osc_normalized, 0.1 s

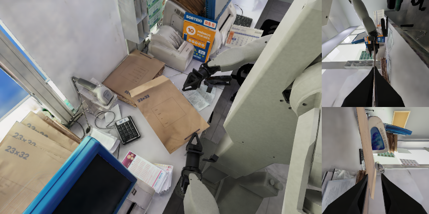R 362 -112 133, 29 96 1, 0 -1 100, 32. L 210 80 93, 34 -94 7, 10 -4 -99, 2. Camera 189 415 843, 27 -44 -86, -86 -51 -1

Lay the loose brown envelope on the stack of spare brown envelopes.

[0.010, -0.004, 0.007, 0.000, 0.000, 0.000, 0.26, 0.041, 0.003, 0.021, 0.010, 0.015, -0.012, 1.00]
